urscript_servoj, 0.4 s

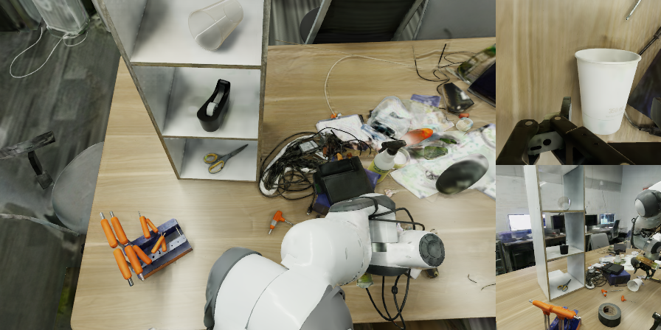R joints -12 46 -34 -108 64 137 -6, 473 -415 120, 24 12 -96, 96 12 25, 80. Camera 225 -68 1155, 46 1 -89, 1 -100 0
servoj([-0.2169, 0.8086, -0.5872, -1.8807, 1.1148, 2.3977, -0.1112])
rq_move(23)

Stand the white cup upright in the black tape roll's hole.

servoj([-0.2362, 0.8506, -0.5844, -1.8169, 1.1110, 2.3864, -0.0832])
